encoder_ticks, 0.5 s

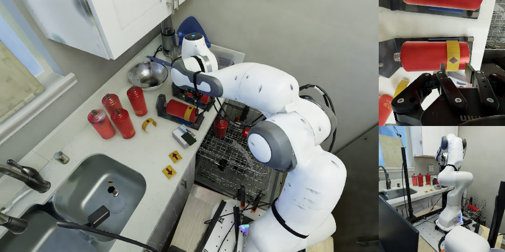R joints 43 19 12 -93 -3 114 -124, 538 -386 159, 3 2 -100, -100 -2 -3, 41. Camera 249 197 878, 25 -50 -83, -89 -45 0
2539,2269,2189,988,2014,3345,634,41

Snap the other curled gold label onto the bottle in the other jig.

2539,2261,2191,1016,2023,3290,633,60
